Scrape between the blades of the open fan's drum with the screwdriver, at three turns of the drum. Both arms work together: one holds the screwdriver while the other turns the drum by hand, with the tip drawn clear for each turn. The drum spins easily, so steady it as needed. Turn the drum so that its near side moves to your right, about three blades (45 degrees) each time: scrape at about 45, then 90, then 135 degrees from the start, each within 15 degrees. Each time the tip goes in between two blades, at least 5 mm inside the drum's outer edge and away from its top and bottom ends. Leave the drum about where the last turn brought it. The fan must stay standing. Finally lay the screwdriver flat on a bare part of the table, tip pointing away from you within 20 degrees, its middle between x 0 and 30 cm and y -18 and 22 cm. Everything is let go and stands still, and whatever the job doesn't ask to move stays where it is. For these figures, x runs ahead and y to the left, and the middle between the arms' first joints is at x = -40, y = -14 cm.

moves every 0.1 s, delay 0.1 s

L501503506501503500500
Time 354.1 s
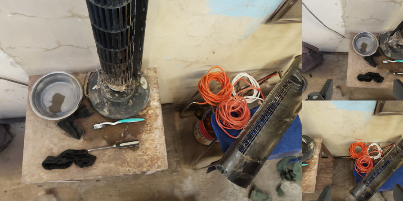C571 R600583275493587549599502511087 L418585254495587548599497514087

L503511523502510498500
L509523547505521496500
L518536568507530494500
L531547580511537493500
L545556585514541492500
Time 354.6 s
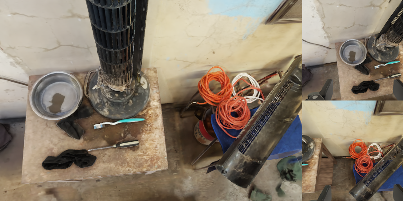C571 R600583275493587549599502511087 L422594273514584553599492486087

L559563581517543491500
L570566572518541491500
L577566558519538490500
L577561543519533490500
L570553528517528491500
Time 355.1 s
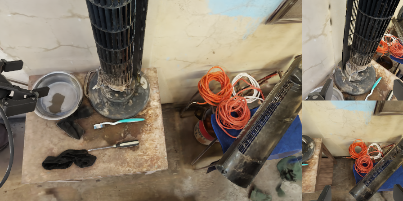C571 R600583275493587549599502511087 L451623305559563549568492427087

L556540516513520493500
L536525507508512495500
L516511502504505497500
L504503501
hold
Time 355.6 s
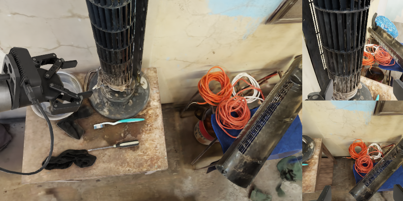C571 R600583275493587549599502511087 L470636311576550542548499413087

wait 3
R497502503500499500500
R487508511499495500500
R472517523499490499500
R456528535498484499500
R442539542498479499500
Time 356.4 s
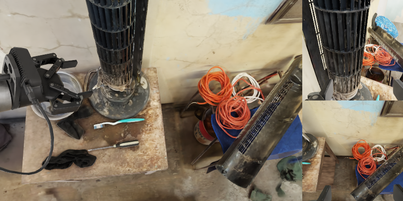C571 R594587281490588547598502518087 L470636311576550542548500412087

R431550546497475499500
R421561545498471499500
R415572541498469499500
R411582533498466500500
R410590523499465501500
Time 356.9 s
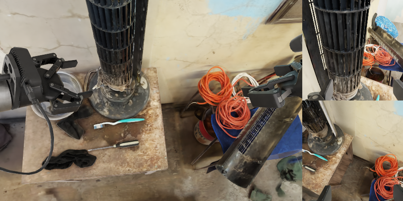C571 R560613301473589536582501558087 L470636311576550542548500412087

R412596512500464502500
R417599500501464503500
R424600488501465503500
R433597478501466504500
R443592469502468504500
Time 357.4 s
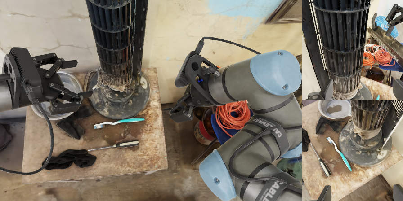C571 R522657303454588516538503593087 L470636311576550542548500412087

R453584464502470505500
R463575461502473505500
R473564463501477505500
R481551467501482504500
R487537474501487503500
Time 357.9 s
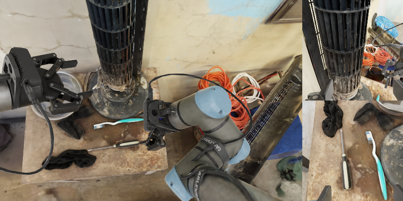C571 R503692288445583496495501600087 L470636311576550542548500412087

R493522483501492502500
R497510492500496501500
R499503497
hold
hold
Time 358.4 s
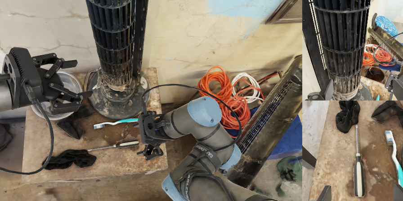C571 R501699282444582491485500599087 L470636311576550542548500412087

hold
R497505499500500500460
R495510499500500500460
R493513498501500500460
R493513499501500500468
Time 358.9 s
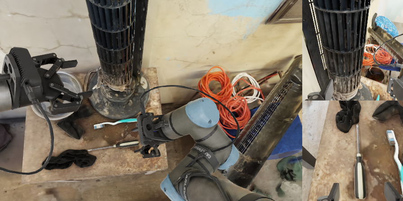C571 R500701281444582491485500599059 L470636311576550542548500412087

R492512498500500500484
R492513498500500500491
R491512498
R492512499
R492512500
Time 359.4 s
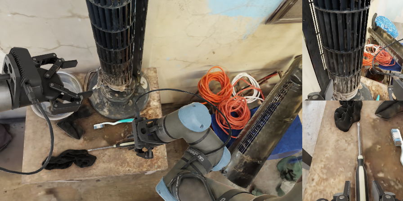C571 R496707280444582492485500599035 L470636311576550542548500412087

R492512499
R493509499
R495506499
R497503501500500500465
R499502501500500500465
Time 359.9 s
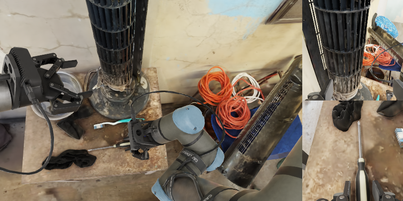C571 R493711280444582492485500599034 L470636311576550542548500412087

R500500501500500500468
R501500500500500500477
R501500500500500500478
R501500500500500500478
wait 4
R500491499
R501482499
R505466495500508500490
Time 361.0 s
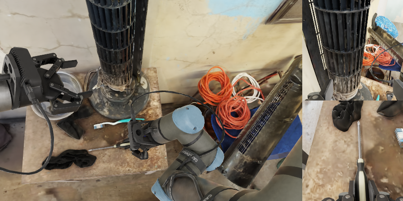C571 R493710280444582491485500599023 L470636311576550542548500412087

R509457492500515501490
R510452490500521501490
R508454493500521501490
R507454494500522500490
R508453495500522500490
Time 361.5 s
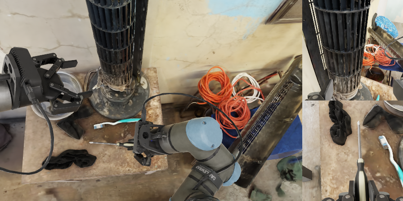C571 R498691277443582506511500599023 L470636311576550542548500412087

R508453496500522500490
R508454498500522500490
R507454500500522500490
R507455501500522501490
R507454502500522501490
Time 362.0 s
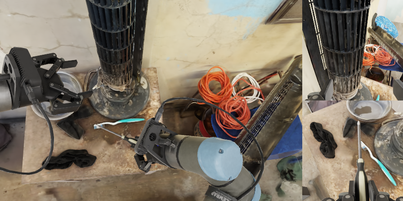C571 R501670276449582525544500590023 L470636311576550542548500412087

R508455503500522500490
R507453505500522500490
R506452506501522501490
R506453508501522501490
R506454509500522501490
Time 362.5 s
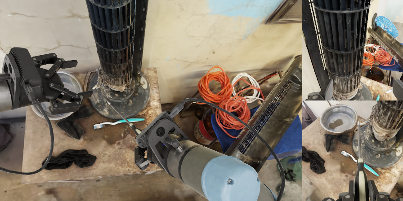C571 R506650278461582542573500568023 L470636311576550542548500412087

R506454511500522500490
R506453511500522500490
R506450513501518500490
R506447514500514501490
R505457512500507501490
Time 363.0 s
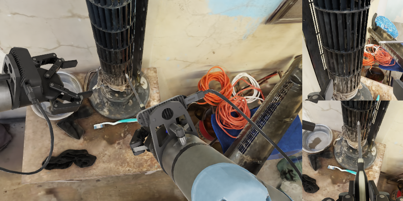C571 R509629283477582552591499541023 L470636311576550542548500412087

R504468509500503501490
R502485504
R500492502
hold
hold
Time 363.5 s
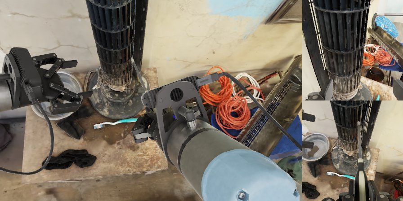C571 R510619286479582553593500537023 L470636311576550542548500412087

R499498500
R499498500
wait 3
L503503502500500500460
L507506504500500500460
L510508505500500500460
L510508505500500500460
R500499499 L510508505500500500460
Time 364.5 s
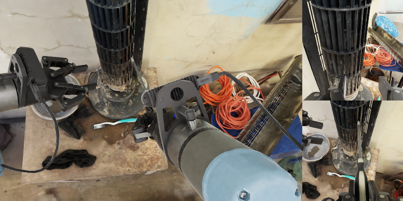C571 R510618286478582553593500537023 L473638313576550542548500412049

L510508506500500500460
L510508506500500500468
L510508506500500500485
L510507506500500500494
L510507506
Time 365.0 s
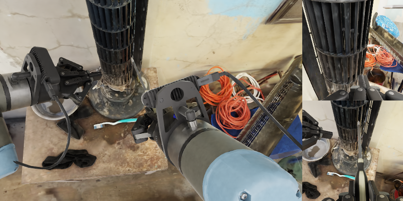C571 R510618286478582553593500538023 L478642315576550542548500412000

L507504506
L505502505
L503500505
L503500504
L502500505
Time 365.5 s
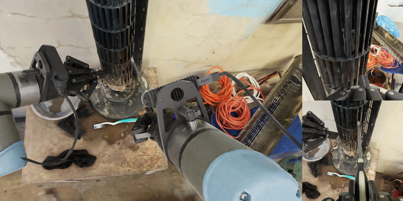C571 R510618286478582553593500537023 L480643317576550542548500412000

L503500506
L504500504500497501500
L504499501500495500500
L506500498500490500500
L507499498500487500500
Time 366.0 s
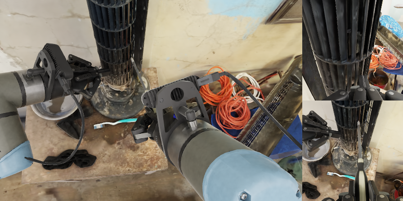C571 R510618286478582553593500537023 L482643319574550545552500415000

L507500498500489500500
L506500498500490500500
L506499498500491500500
L507500498500489500500
L505500499500493500500
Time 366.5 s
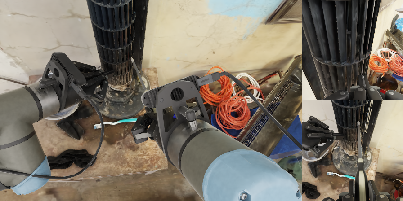C571 R510618286478582553593500537023 L485643318565550557566500425000

L505500500500493500500
L504500500500493500500
L505500499500492500500
L504500499500493500500
L504500500500494500500
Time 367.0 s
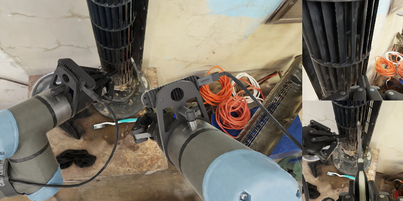C571 R510618286478582553593500537023 L487643318558550565575500434000

L504500500500494500500
L503501500500495500500
L503501500500495500500
L502501501500496500500
L503500500500496500500
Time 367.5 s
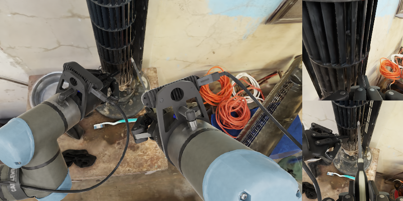C571 R510618286478582553593500537023 L489643318552550569580500440000

L502500500500496500500
L502500500500496500500
L502500501500496500500
L503500500500496500500
L503500500500496500500
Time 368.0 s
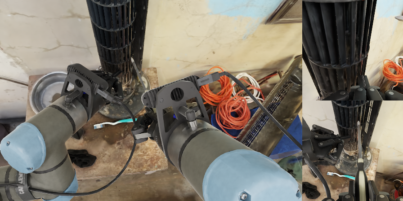C571 R510618286478582553593500537023 L490643318547550572584500445000

L502500500500496500500
L501500501500497500500
L501500500
L500500498
L500500498
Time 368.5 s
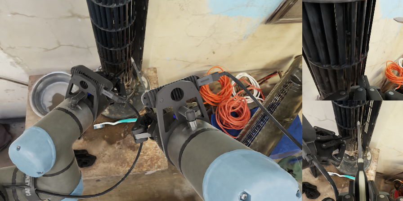C571 R510618286478582553593500537023 L491644318544550574586500449000

hold
hold
hold
R500500506
R500499512500499500490
R500499514
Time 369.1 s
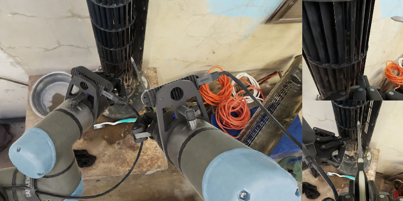C571 R510618287478582553593500538023 L491644318544550574586500449000

R499499512
R497500510
R496500511
R495500512
R497502509
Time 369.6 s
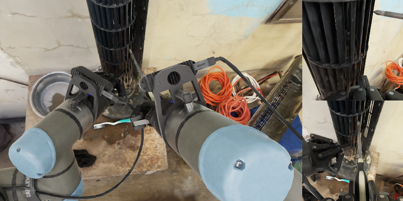C571 R509618292478582553592500538023 L491644318544550574586500449000

R498504506
R499509502
R500514501
R501517500
R501517500
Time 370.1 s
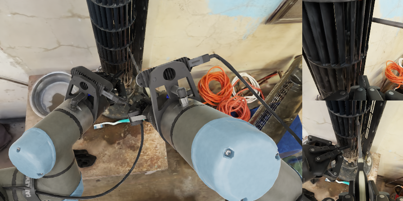C571 R508621294478582553592500538023 L491644318544550574586500449000

R500514500
R500504500 L501500498
R501494500 L501500496500501500500
R501487500 L500500494500504500500
R501483500 L497500493500507500500
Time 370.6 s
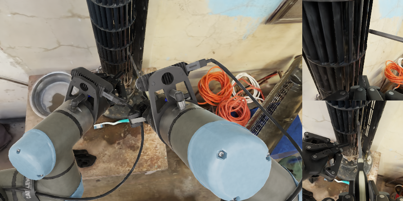C571 R508624294478582553592500538023 L491643317545550574586500448000

R501489500 L497500495500505500500
R501491499 L493500497500509500500
R501492499 L489501498500514500500
R501491499 L488500499500514500500
R502495496 L489499500500514500500
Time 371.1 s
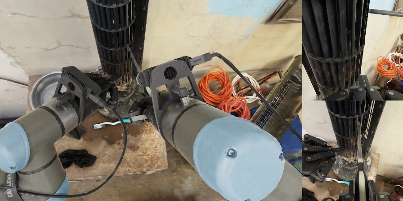C571 R508619294478582553592500538023 L488644315556550566577500436000

R504498492 L488499502500515500500
R504500491 L487498502501515500500
R505500489 L490499503501513500500
R506501487 L492499504500512500500
R508500485 L491499506500513500500
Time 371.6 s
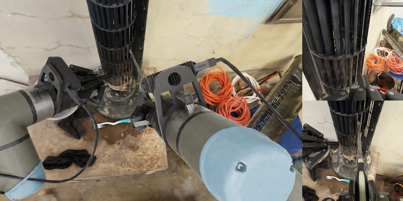C571 R510618290478582553592500538023 L483643315569550553561500421000

R506501489 L493500504500510500500
R503500494 L497500506500507500500
R501501498 L499501507500506500500
L502501509500504500500
L503501507
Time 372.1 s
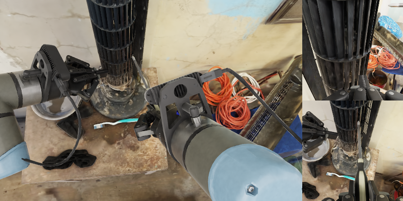C571 R511618287478582553592500538023 L481643318575550543550500413000

L505501504500498500500
L504501501500495501500
L507501498500490500500
L508501497499487500500
L507500498500490500500
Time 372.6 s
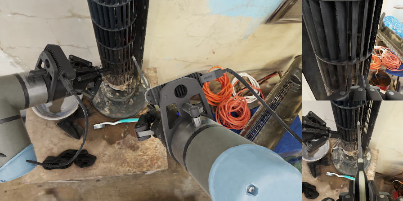C571 R511618287478582553592500538023 L483643319572550549556500417000

L506501499500491500500
L506501499500491500500
L507502498499490500500
L505501499499493500500
L504501500500494500500
